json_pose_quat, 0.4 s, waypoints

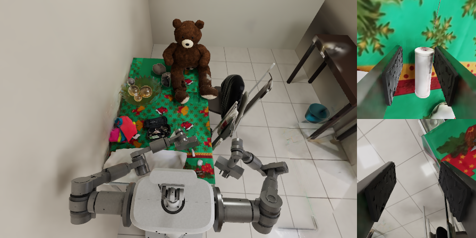R 277 -319 147, 1 0 -100, 50 87 0, 44. L 501 -109 20, 6 -33 -94, 17 -93 34, 31. Camera -150 -16 1395, 57 2 -82, 5 -100 2
{"right": {"position": [0.277, -0.319, 0.147], "rotation": [0.003, 0.259, 0.966, 0.001], "gripper": 0.044}, "left": {"position": [0.501, -0.109, 0.020], "rotation": [0.171, 0.981, 0.086, 0.013], "gripper": 0.031}}

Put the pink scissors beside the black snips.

{"right": {"position": [0.278, -0.318, 0.148], "rotation": [0.005, 0.258, 0.966, 0.003], "gripper": 0.045}, "left": {"position": [0.499, -0.109, 0.038], "rotation": [0.173, 0.981, 0.088, 0.015], "gripper": 0.032}}
